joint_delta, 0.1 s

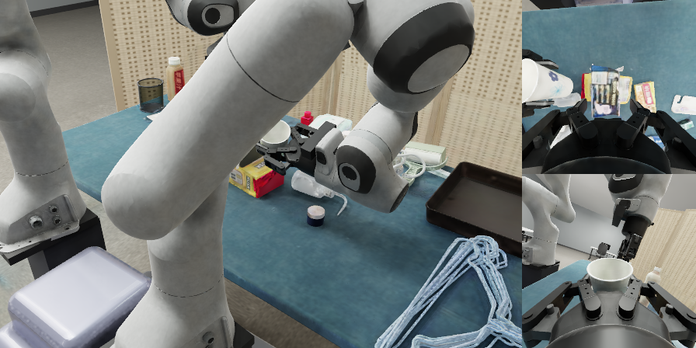R joints 116 -39 -129 -142 62 109 138, 397 -69 176, -2 100 6, 94 0 34, 65. L joints -33 -3 9 -140 -2 136 111, 432 52 185, -2 -2 -100, -2 100 -2, 85. Camera -321 -693 653, 63 58 -52, 68 -74 1

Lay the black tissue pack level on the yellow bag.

R515442532534555511433499 L533445519473543477526501
